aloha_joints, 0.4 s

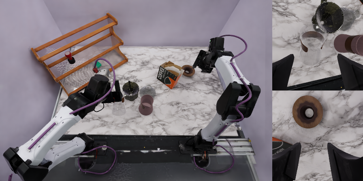R joints -8 103 89 -40 2 19, 444 -358 145, 56 -11 -82, -41 -90 -16, 56. L joints -36 56 54 -42 -10 -33, 233 158 194, 69 -26 -68, -8 -96 28, 89. Camera -112 44 852, 49 -1 -87, -1 -100 0
[-0.620, 0.973, 0.945, -0.729, -0.182, -0.572, 0.99, -0.139, 1.805, 1.556, -0.706, 0.036, 0.326, 0.63]

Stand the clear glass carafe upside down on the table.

[-0.599, 1.203, 1.152, -0.976, -0.098, -0.493, 1.00, -0.137, 1.809, 1.554, -0.705, 0.040, 0.323, 0.63]
